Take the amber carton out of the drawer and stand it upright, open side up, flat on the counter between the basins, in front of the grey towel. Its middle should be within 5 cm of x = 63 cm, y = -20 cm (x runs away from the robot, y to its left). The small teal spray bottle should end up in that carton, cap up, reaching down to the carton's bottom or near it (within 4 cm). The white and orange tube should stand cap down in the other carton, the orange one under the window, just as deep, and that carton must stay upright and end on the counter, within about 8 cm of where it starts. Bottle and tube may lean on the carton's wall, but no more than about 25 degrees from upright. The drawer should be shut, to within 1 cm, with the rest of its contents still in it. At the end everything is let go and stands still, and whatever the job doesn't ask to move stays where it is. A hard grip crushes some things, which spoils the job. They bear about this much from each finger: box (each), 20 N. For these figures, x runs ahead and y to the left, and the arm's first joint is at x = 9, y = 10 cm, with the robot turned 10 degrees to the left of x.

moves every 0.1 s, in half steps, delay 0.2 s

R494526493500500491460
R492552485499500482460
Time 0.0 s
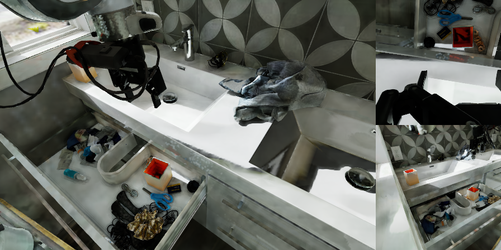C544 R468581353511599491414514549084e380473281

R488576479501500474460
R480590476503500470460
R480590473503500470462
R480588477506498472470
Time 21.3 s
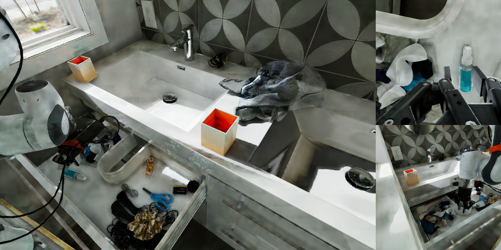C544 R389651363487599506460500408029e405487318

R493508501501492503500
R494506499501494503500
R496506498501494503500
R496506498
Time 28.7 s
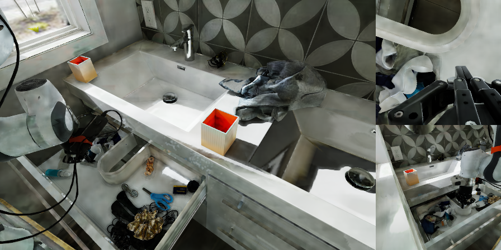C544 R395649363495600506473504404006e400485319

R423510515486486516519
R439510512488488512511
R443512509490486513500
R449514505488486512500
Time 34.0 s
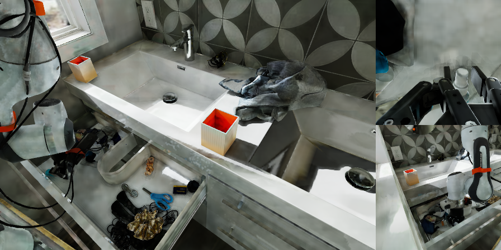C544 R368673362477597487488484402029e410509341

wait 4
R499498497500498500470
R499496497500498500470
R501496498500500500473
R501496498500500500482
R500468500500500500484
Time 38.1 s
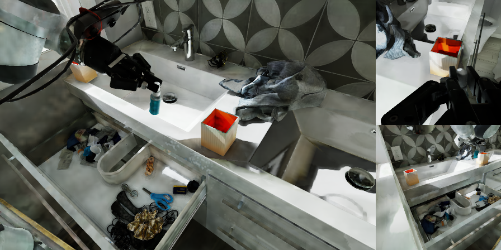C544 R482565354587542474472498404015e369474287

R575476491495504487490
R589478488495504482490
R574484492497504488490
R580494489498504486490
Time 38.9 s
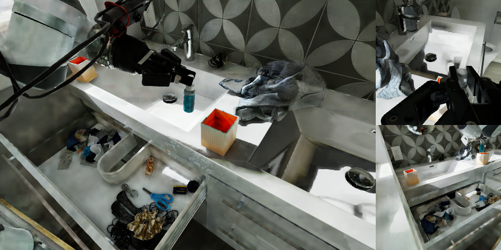C544 R502559348592528473472498404015e378474290

R550502501501502494490
R545500503501502494490
R543496502501502494490
R539496501501502494490
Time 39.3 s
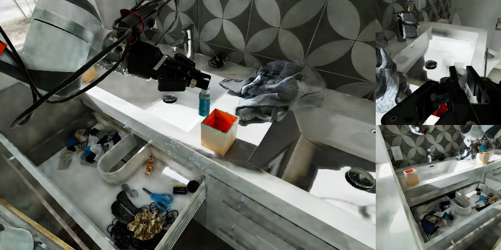C544 R509560346593525473473498404015e383474292

R537498502501504494490
R535498501501504494490
R534498503501504494490
R533498500501504494490
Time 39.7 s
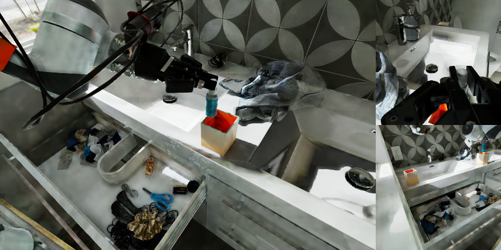C544 R513560345594523474474498404015e386475293

R529496500501504494490
R523496502
R519494502
R515492505
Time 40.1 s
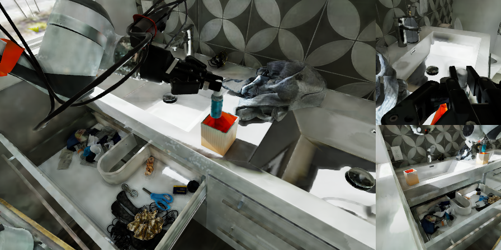C544 R515561345594522474474499404015e387475294

R514492504
R514492504
R512496503
R507500503
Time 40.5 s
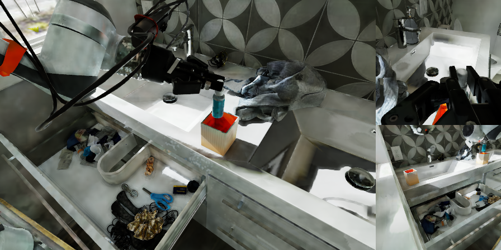C544 R516560345594521473473499404015e388475294

R503500503
hold
hold
R496498500
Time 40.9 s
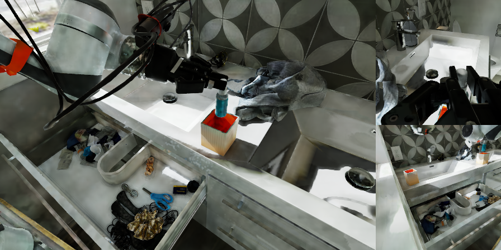C544 R517560345594521472472499404015e390475295

R496498500
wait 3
R497500497
R497500497
R497526497
R497552497501498503490
R496578498
R498588499
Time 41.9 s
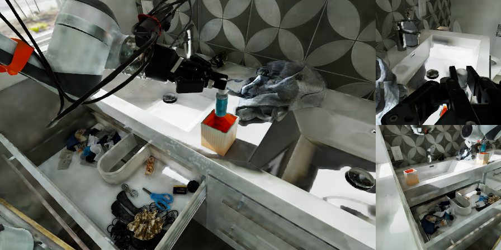C544 R517563345594521473472500404015e392476296

R501582503
R503572503
R502558505
R504546506
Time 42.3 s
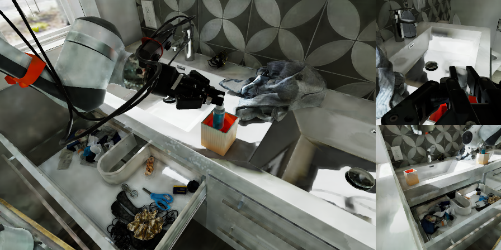C544 R516573345594522473472500404015e396477298

R504536506
R504524506
R503522508
R505520509
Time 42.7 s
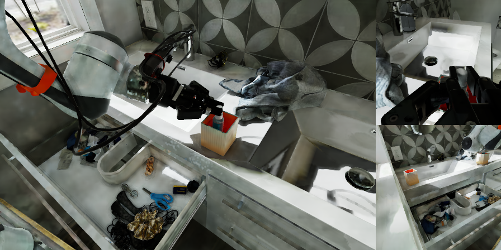C544 R516579344594522472472500404015e400479300

R505522509
R506524507
R506524507
R506518507
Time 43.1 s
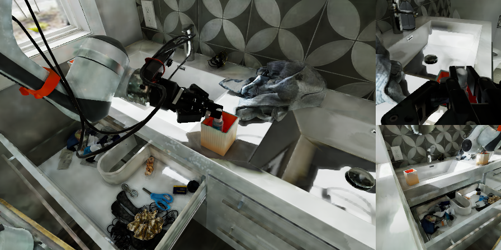C544 R516581344594522472472500404015e401479301

R506512507
R507508510
R507504510
R506504507
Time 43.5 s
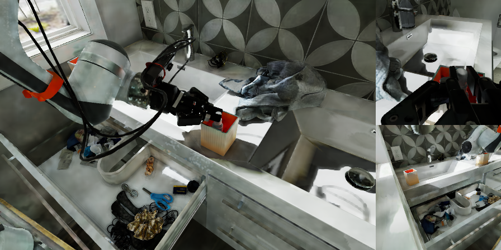C544 R516583344594522473472500404015e403480302

R505504504
R504504502
hold
hold
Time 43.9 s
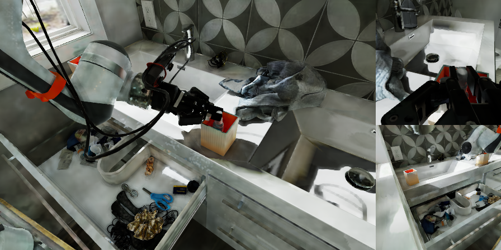C544 R516584346594522474473500404015e403480303

hold
hold
hold
R499498497500500500516
R498498499500498500516
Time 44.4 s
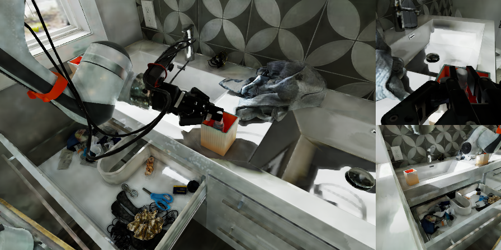C544 R517584345594522473473500404015e404481303

R498496499500498500516
R496496500500500500515
R479480503500500500507
R461460508
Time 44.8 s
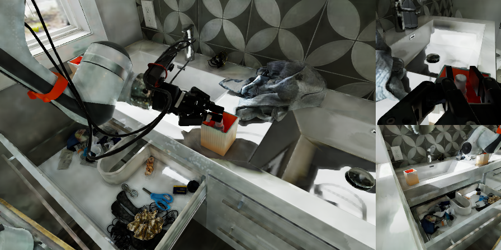C544 R517584346594521474473500404031e403480303

R432464513505502504500
R405472509507504510500
R396484505507504514500
R393502503506504516500
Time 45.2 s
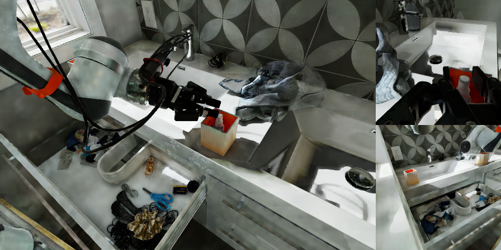C544 R512580349594522475473503404031e400479302

R394516501507502519500
R393528503510502520500
R419522500508502517500
R419522500509504518500
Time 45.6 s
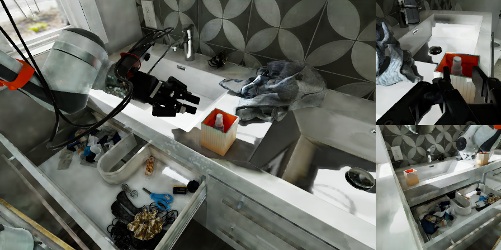C544 R497582352592529475472505404031e392477300

R413526502511504518500
R403532506513504519500
R420524502510502516500
R417524503512502517500
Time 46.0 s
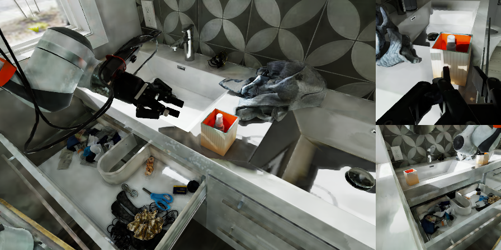C544 R486586354590536475470508405031e387476299

R414528504514504517500
R404532506515504520500
R423524504513504515500
R421524505512504517500
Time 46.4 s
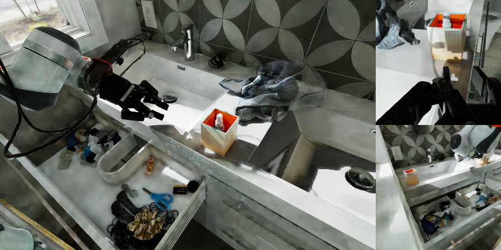C544 R477590356587542475468510406031e384475298

R415528507514504517500
R405534511515506520500
R424524507512504517500
R423526509514504517500
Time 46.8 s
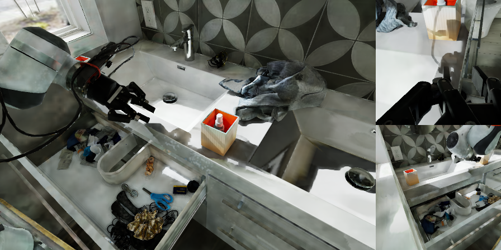C544 R466594358584549476466513407031e381475297

R421530510515506520500
R408536513516506523500
R425526509512504517500
R423528513514504517500
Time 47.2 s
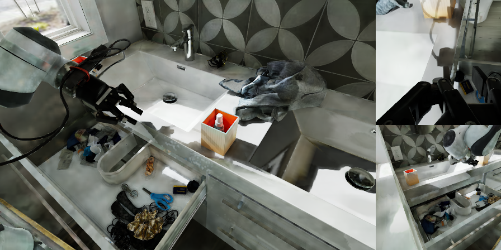C544 R455598361579557478463516409031e379475297

R421532514515506520500
R410538518515508525500
R428528513513506519500
R427530515513506519500
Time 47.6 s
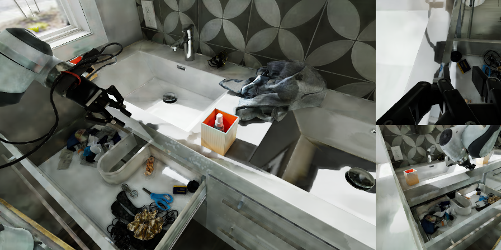C544 R445603364574565479459518411031e378475297

R422536517514508522500
R410544522517508525500
R428536517512506521500
R425538518512506521500
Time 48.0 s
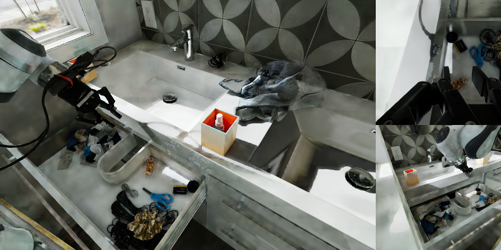C544 R434607368566573482454520413031e377475297

R420542520513508524500
R409550526516508527500
R427540519512506521500
R426540521512508521500
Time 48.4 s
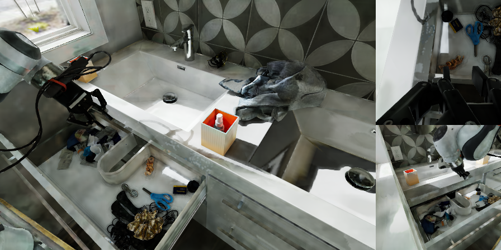C544 R425612371560579485451521416031e377475299

R422544521513508524500
R410550527516510527500
R426538521511508523500
R425542520511508523500
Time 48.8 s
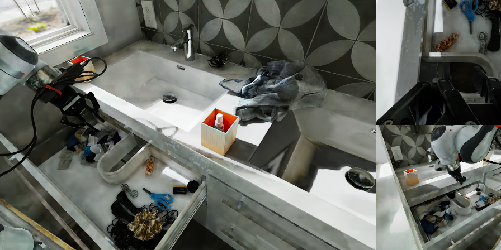C544 R415617374552584488446522418031e379475301

R421546523513508524500
R412552528515508525500
R429542520510506520500
R427544519512508521500
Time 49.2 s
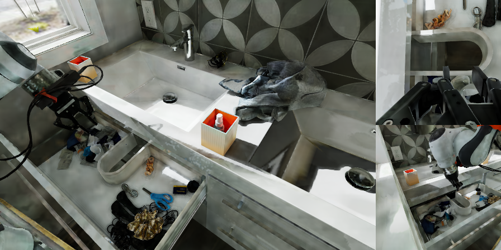C544 R406623377544589492442522421031e381476304

R423548524514508522500
R414554528516508523500
R432544523511506518500
R432548523511504518500
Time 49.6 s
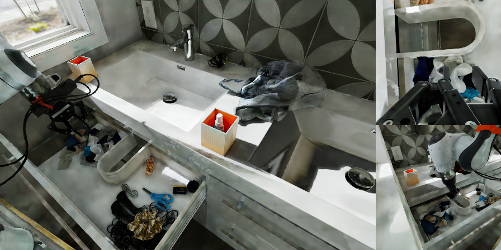C544 R396629379536593496437521425031e383478309

R430552527513506519500
R419558531517506521500
R435548525514504517500
R435550525513506519500
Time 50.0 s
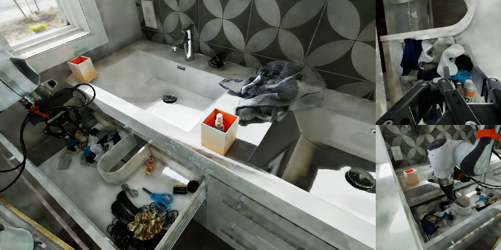C544 R387636381529596500434521428031e387481315

R437550526513506519500
R436548528513506519500e513534557
R438546524511504518500e508534554
R453532520508504515500
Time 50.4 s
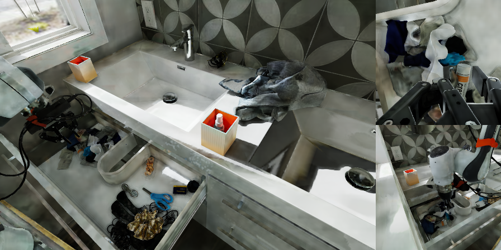C544 R379643383523597505431520431031e390485322

R458526520508502512500
R464520521508502510500
R467518520508502510500
R470516517507502510500
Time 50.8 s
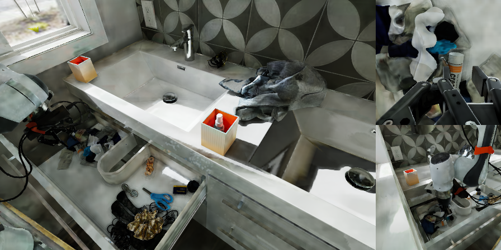C544 R373648384518598508429519433031e391488328

R471514515507502510500
R471512515507502510500
R471510515507500510500
R471510515505500509500
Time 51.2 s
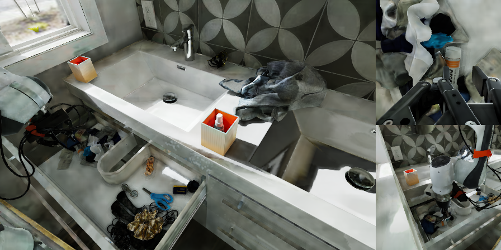C544 R370651385516598510427519434031e391490331

R476506513505500509500
R482504511503500508500
R486500511503500508500
R489498510504500506500
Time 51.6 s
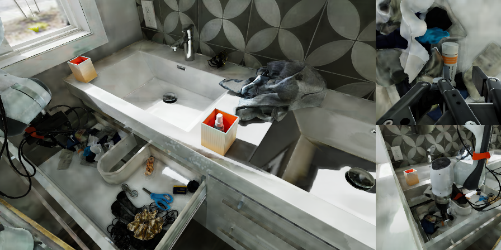C544 R369652385515598510427518434031e391491332

R489498510504500506500
R487496509504500506500
R490498508
R493498506
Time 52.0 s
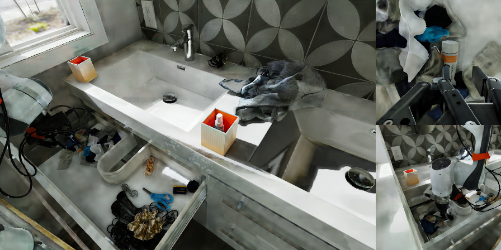C544 R368652386514598511426518435031e391492332

R497500503
hold
hold
hold
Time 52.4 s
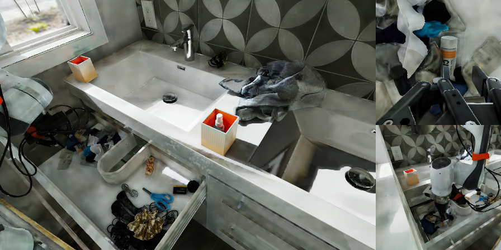C544 R367652387512598512426517435031e391492333

R510526489500504500509
R519552478500508500509
R523564473497510501507
R517570482497508501500
R509568495497506501500
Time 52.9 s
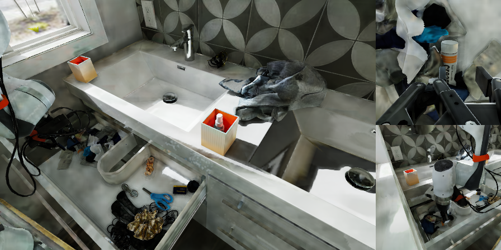C544 R370657383514598512424518437040e393495336

R510556511
R514546522
R514530522
R513524519
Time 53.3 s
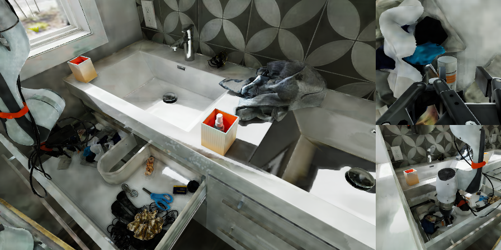C544 R372665383513599510423517438040e395501341

R510520516
R509518513
R507514510
R504514506
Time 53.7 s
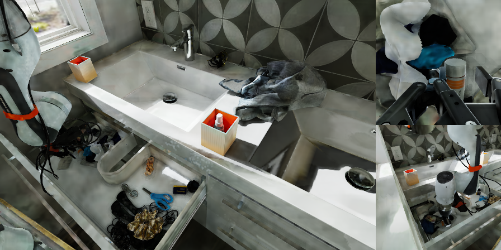C544 R374668385513599511423517438040e396504344

R502516505
R501518503
R501520503
R501514503
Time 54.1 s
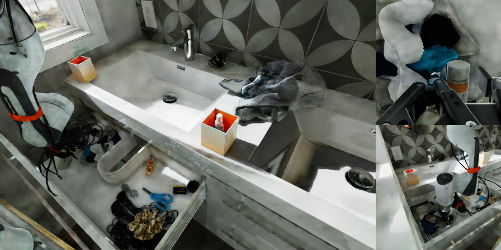C544 R374671386513599511423517438040e397507345

R500510504
R500504504
R502500505
R502498505
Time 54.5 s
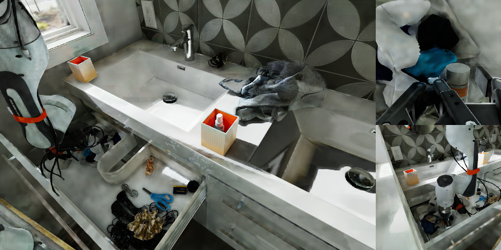C544 R374673385513599510423516438040e397508346

R502498505
R501498503
hold
hold
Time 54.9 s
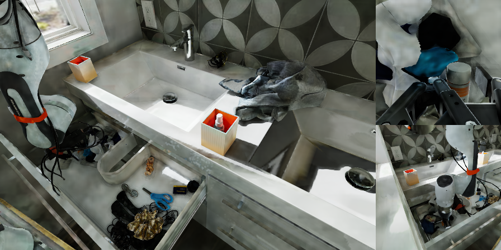C544 R374672386513599511423517439040e397508347

hold
R502498501501500498460
R502496501500500500460
R500496500500500500462
R500496500500500500470
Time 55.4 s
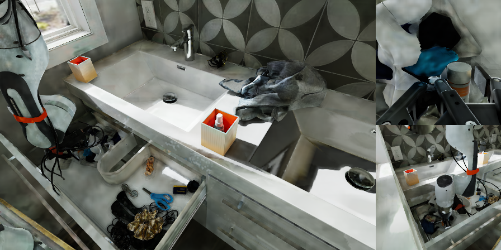C544 R374673386513599511423517439030e397508347

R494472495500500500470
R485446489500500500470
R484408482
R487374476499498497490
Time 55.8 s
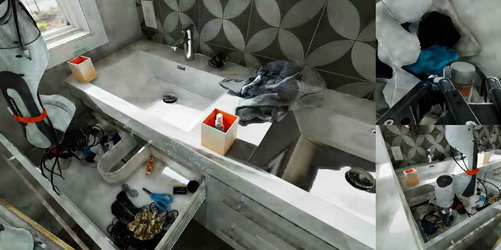C544 R373672386513599511423517439029e396506345

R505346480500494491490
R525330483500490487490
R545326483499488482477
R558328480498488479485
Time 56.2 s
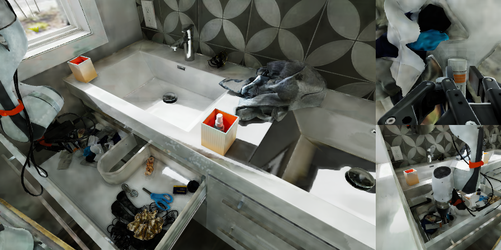C544 R370653387514598511424518438010e391493332

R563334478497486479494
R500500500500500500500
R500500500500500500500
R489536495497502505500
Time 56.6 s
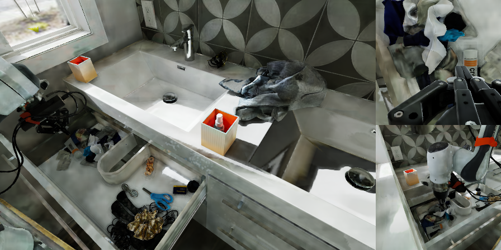C544 R375633389522597513428525435000e386482319

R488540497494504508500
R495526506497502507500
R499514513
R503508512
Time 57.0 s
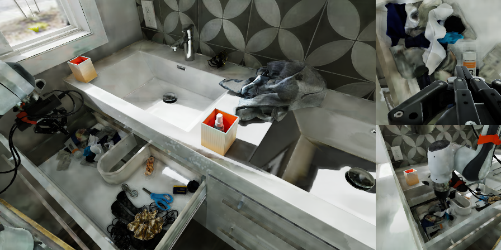C544 R373637387520597511427522435000e385482318

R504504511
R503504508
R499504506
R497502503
